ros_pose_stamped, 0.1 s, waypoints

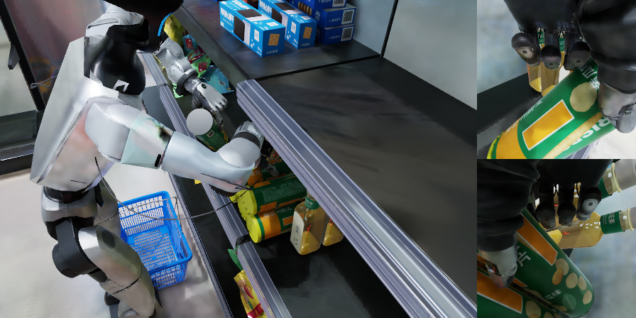R 332 17 114, 68 -24 -70, 11 -90 42, 62, tips -12 -55 142, -11 -144 140, 8 -81 91, 21 -85 88, 33 -90 77. L 205 187 157, -20 3 -98, 78 -60 -18, 59, tips -44 79 113, -36 159 109, -15 99 72, 1 101 74, 16 98 65. Camera 59 -638 710, 21 75 -63, 96 -27 0
right_pose: {position: {x: 0.3320, y: 0.0170, z: 0.1139}, orientation: {x: 0.912, y: 0.131, z: 0.346, w: 0.180}}
right_gripper: {position: 0.0622}
right_thumb: {thumb_x: -0.0122, thumb_y: -0.0550, thumb_z: 0.1423}
right_index: {index_x: -0.0114, index_y: -0.1437, index_z: 0.1396}
right_middle: {middle_x: 0.0078, middle_y: -0.0812, middle_z: 0.0909}
right_ring: {ring_x: 0.0205, ring_y: -0.0846, ring_z: 0.0880}
right_little: {little_x: 0.0329, little_y: -0.0895, little_z: 0.0770}
left_pose: {position: {x: 0.2054, y: 0.1869, z: 0.1570}, orientation: {x: -0.890, y: -0.444, z: 0.086, w: 0.058}}
left_gripper: {position: 0.0586}
left_thumb: {thumb_x: -0.0436, thumb_y: 0.0786, thumb_z: 0.1125}
left_index: {index_x: -0.0356, index_y: 0.1589, index_z: 0.1088}
left_middle: {middle_x: -0.0152, middle_y: 0.0989, middle_z: 0.0718}
left_ring: {ring_x: 0.0012, ring_y: 0.1011, ring_z: 0.0736}
left_little: {little_x: 0.0156, little_y: 0.0982, little_z: 0.0653}

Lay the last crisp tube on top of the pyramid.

right_pose: {position: {x: 0.3320, y: 0.0170, z: 0.1139}, orientation: {x: 0.914, y: 0.129, z: 0.341, w: 0.178}}
right_gripper: {position: 0.0650}
right_thumb: {thumb_x: -0.0114, thumb_y: -0.0566, thumb_z: 0.1427}
right_index: {index_x: -0.0111, index_y: -0.1431, index_z: 0.1398}
left_pose: {position: {x: 0.2047, y: 0.1663, z: 0.1770}, orientation: {x: -0.799, y: -0.542, z: 0.259, w: -0.006}}
left_gripper: {position: 0.0408}
left_thumb: {thumb_x: -0.0437, thumb_y: 0.0784, thumb_z: 0.1125}
